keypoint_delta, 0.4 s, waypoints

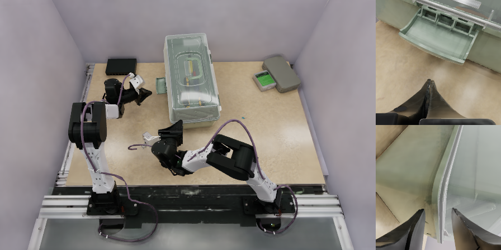R -37 864 476, -1 16 99, 1 -99 16, 33. L -181 881 664, 79 21 58, 58 8 -81, 0. Camera 972, 0 88 48, 100 0 0

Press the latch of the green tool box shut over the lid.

R497500508495504499494495500 L518499522506487494507487495
